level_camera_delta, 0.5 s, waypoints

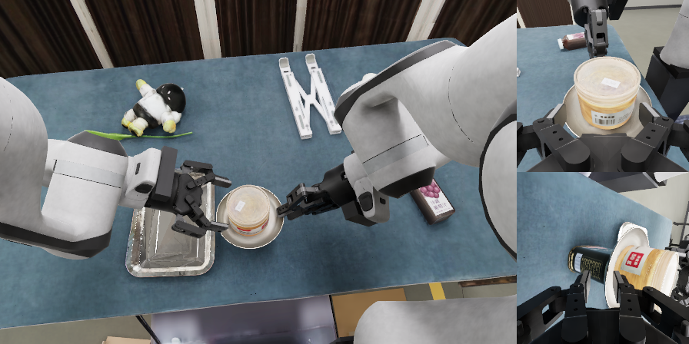R 59 715 307, -74 66 -13, -64 -75 -15, 28. L -69 684 308, 87 50 -2, -3 1 -100, 85. Camera 824, -1 87 49, 100 1 0

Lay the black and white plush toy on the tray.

R522473509499500500501 L436464525494492510501
